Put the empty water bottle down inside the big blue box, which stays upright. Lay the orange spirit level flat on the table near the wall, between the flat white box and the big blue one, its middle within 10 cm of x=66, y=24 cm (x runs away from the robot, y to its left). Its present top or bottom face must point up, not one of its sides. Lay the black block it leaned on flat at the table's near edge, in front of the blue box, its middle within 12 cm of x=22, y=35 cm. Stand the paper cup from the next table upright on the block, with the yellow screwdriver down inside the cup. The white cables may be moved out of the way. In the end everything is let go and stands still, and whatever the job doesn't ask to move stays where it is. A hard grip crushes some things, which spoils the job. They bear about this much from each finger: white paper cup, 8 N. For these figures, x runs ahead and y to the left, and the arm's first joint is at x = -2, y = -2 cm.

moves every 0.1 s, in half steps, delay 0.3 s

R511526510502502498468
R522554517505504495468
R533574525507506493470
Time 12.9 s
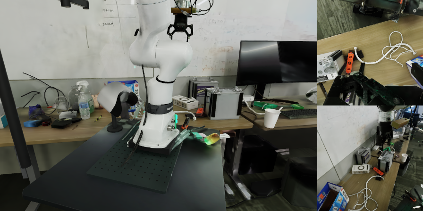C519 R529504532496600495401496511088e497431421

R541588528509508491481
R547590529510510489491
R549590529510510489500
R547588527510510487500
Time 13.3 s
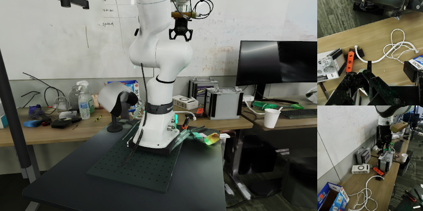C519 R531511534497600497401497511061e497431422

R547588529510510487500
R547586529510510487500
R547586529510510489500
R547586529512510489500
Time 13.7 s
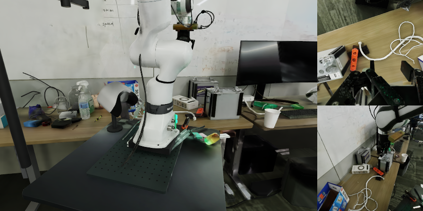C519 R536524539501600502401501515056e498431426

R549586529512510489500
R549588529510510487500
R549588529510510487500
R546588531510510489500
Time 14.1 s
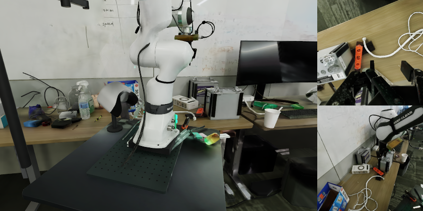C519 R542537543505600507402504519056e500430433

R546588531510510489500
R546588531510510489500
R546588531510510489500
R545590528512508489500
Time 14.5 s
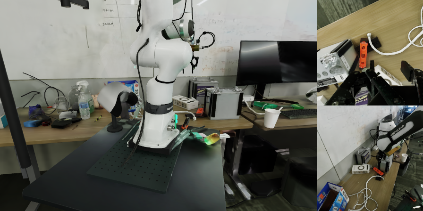C519 R548550547510599511403508523056e504431442

R545590528512508489500
R545590526512508489500
R545590526509508493500
R545592526507506495500
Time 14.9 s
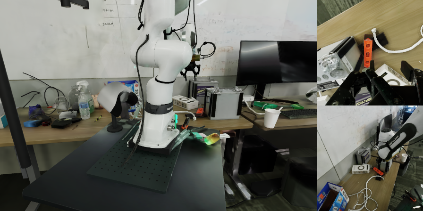C519 R553563551516598515405511528056e508433452

R546590531505504497500
R550590533
R549592537
R547588537
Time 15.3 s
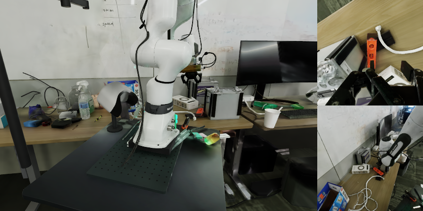C519 R558577552519597517406513531056e514437464

R538566531
R534556529
R531546526
R529540526
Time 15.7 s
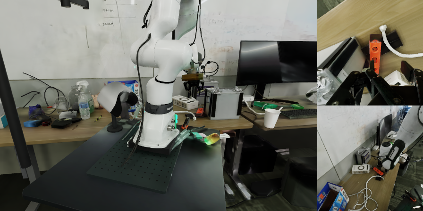C519 R564590554519597517406513531056e520444474

R525536522
R523530521
R522524519
R520520519
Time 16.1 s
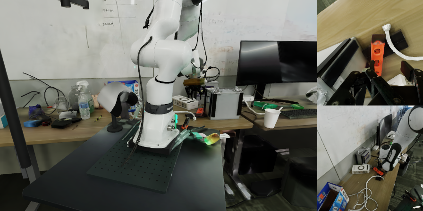C519 R567597556519597517406513531056e523449481

R518518517
R518518517
R518518515
R516512514
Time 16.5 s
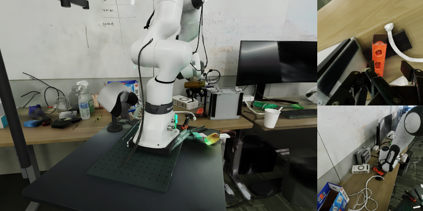C519 R568601557519597517406513531056e525452484

R514508514
R512502514
R511500512
R511498512
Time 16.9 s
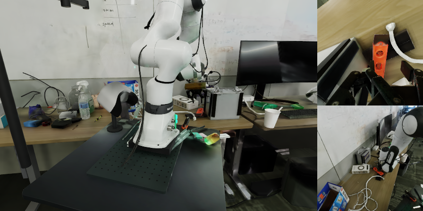C519 R569604557519597517406513531056e526454486

R511498512
R509500509
R505500507
hold
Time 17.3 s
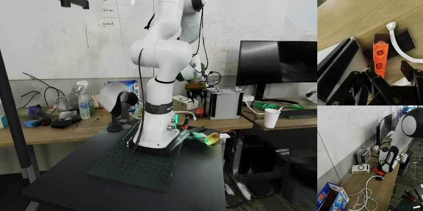C519 R570604558520596518406513531056e526454486

hold
hold
hold
hold
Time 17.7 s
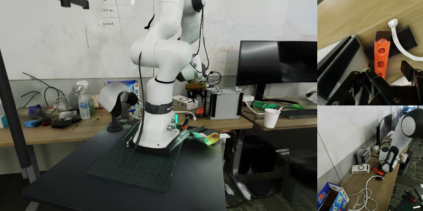C519 R571604559520596518406514532056e526455486

hold
R502506500
R502514500
R509542509
R514568516
R517584521
R519588523
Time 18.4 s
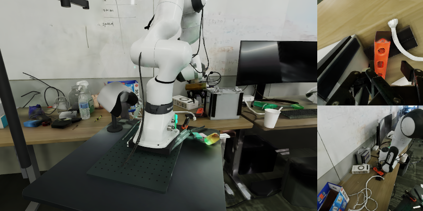C519 R571604559521596518406514532056e526456488

R517578523
R515564522
R513550520
R512536518
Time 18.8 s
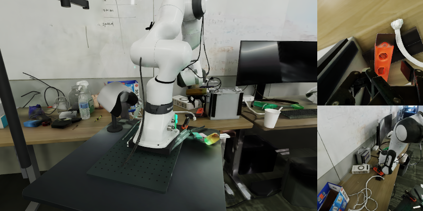C519 R573615560520596518406514531056e528463493

R510528515
R509524511
R509522509
R507522509
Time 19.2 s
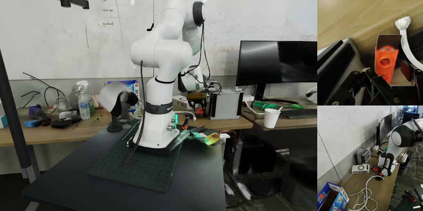C519 R574622562520596518406514531056e530470497

R507522507
R505518507
R505512505
R503506505
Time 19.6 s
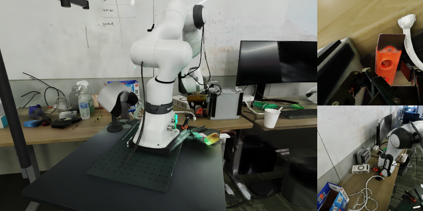C519 R575625563521596518406514531056e531473499

R503502505
hold
R502500502502502502460
R500502500502502502460
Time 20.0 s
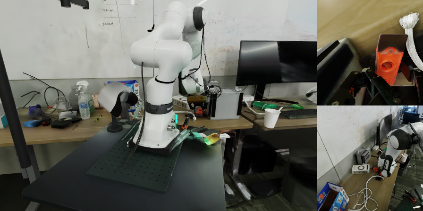C519 R575627564521596518406514530056e531475500

R498502500500500502460
R498502500500500502460
R498502500500498500460
R498502498500498500460
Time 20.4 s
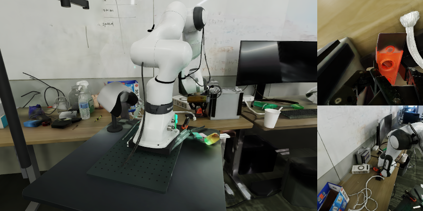C519 R576627564521596519406514532044e531475500

hold
hold
hold
hold
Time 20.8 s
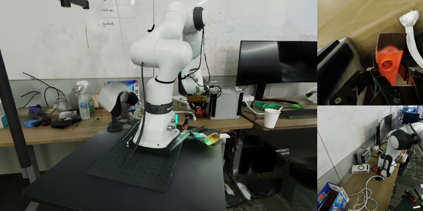C519 R576627564521596519406514532043e531475500

hold
hold
hold
hold
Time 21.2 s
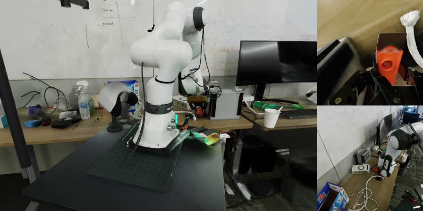C519 R576627564521596519406514532043e531475500

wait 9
R493480495
R489458490500498502490
R478414485503496505490
R470374482505494505490
R456350494508494503490
R443344502506492503490
R427376514504492503490
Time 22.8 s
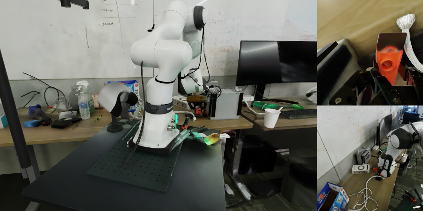C519 R573625563519596520406512531043e531472498

R416410523502494502490
R417438529502494500490
R420460538502496500490
R421470546
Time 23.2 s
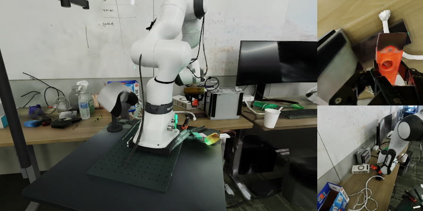C519 R565609566515596525404508527043e529460491

R424474552504500501490
R428476557
R431476559504502501490
R435478564506502501490
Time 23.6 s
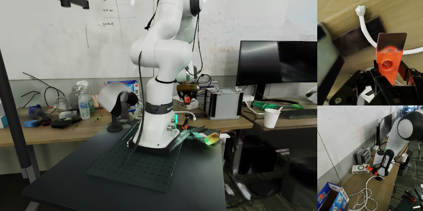C519 R551606571512596527403506523043e523457491

R438480570506502501490
R435484574506500501490
R433486576
R429490577506500501490
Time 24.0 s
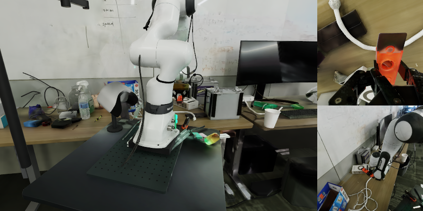C519 R537605576510595529402504520043e517458493

R427492579
R429492579506500501490
R431502579
R435510578506500501490
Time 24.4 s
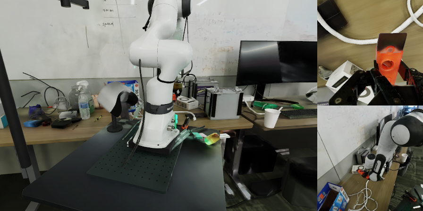C519 R525606584508595531402502518043e512459496

R437516578
R445532577
R449544576504504499490
R455554575
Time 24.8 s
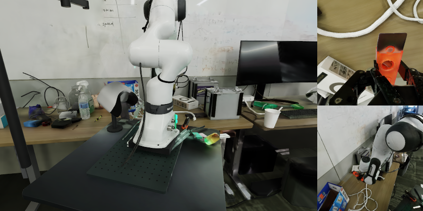C519 R513608591505594533401500515043e506463499

R468560568504504499490
R479558562505504497490
R490550557505504497490
R497538554506504497490
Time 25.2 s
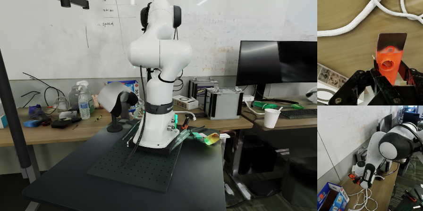C519 R504616597504594534401499514043e502471505

R497524554506504497490
R497514552508504497490
R500506546508504497490
R500502542508504499490
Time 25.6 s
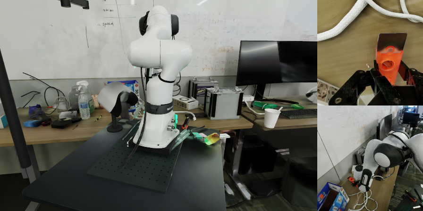C519 R501626599504595532401499514043e499480509

R501500538506504499490
R503500537506504499490
R503502535506504499490
R502500533506506499490
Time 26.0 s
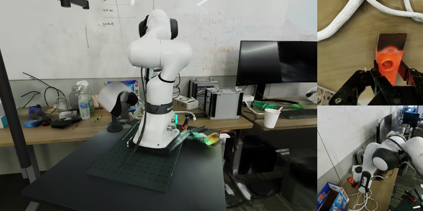C519 R501630601504594533401500514043e498484511

R502500531506506499490
R502500529504504499490
R502500527504504499490
R502500527504504499490
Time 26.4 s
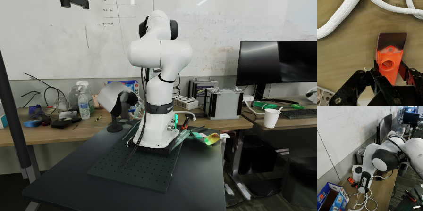C519 R501631602504594534401499514043e498486512

R502500527504504499521
R501500522504504499521
R500500516502502498521
R501498510500500498514
R501494504500500498505
